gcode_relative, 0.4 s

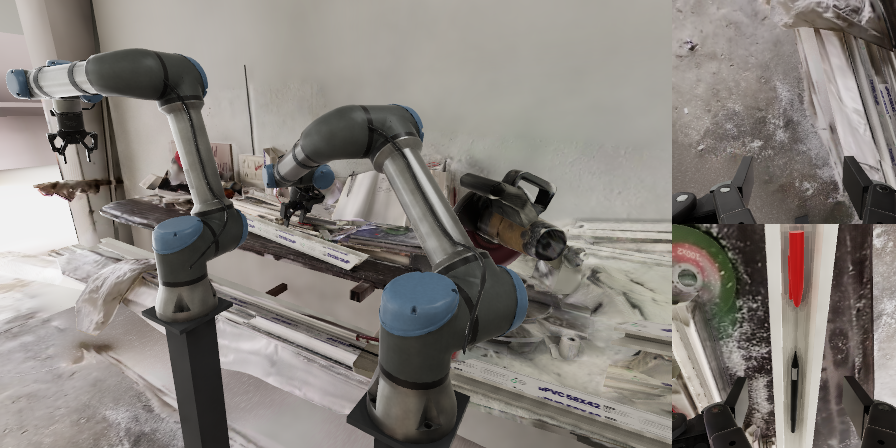R 527 384 96, 7 34 -94, -98 20 0, 67. L 79 980 342, 6 25 -97, 97 -26 0, 64. Camera -496 -484 501, 80 53 -29, 55 -84 0

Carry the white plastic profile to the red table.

T1 G91 G1 X-0.9 Y0.4 Z-22.2 A0.0 B0.0 C0.0 S66.4
T2 G91 G1 X0.0 Y0.0 Z0.0 A0.0 B0.0 C0.0 S64.0
